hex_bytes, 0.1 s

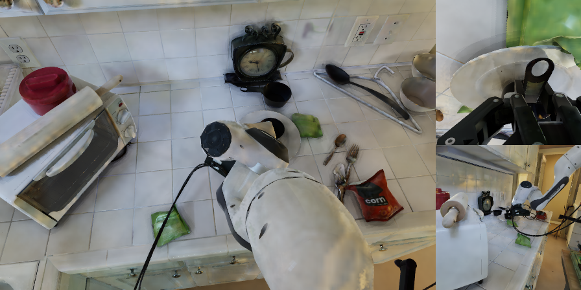R 124 716 463, 38 79 48, -78 0 62, 24. Camera 763, 0 84 54, 100 0 0

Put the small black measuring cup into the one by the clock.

74782D7917FA802804FFF
